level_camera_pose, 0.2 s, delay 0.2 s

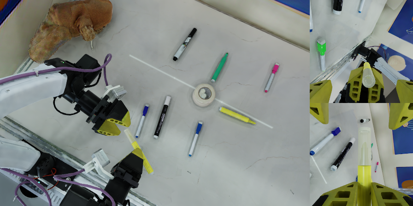R -48 647 48, 42 29 86, 37 -92 13, 14. L -91 644 115, 78 31 -55, 47 -86 18, 70. Camera 758, 0 96 28, 100 0 0
R488662262542529586537408513014 L477661279578531445547414518070

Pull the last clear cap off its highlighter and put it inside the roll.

R488662262541529586537408513000 L480661277580530448545413518070
